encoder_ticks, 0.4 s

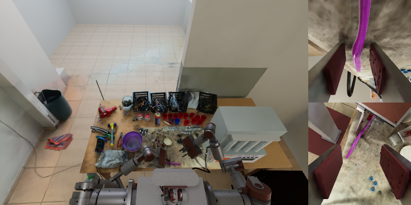R joints 139 -76 -112 -101 69 123 -57, 347 -153 200, -10 45 -89, 92 39 10, 40. L joints -98 -98 146 -97 -27 77 -141, 333 -59 16, -8 -64 -77, 99 -13 1, 26. Camera -76 77 1323, 64 0 -77, 1 -100 1
3626,1178,776,898,2837,3443,1396,40,938,931,3712,941,1743,2927,445,26

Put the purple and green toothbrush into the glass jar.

3624,1178,774,900,2838,3441,1393,39,936,932,3711,923,1740,2942,438,0
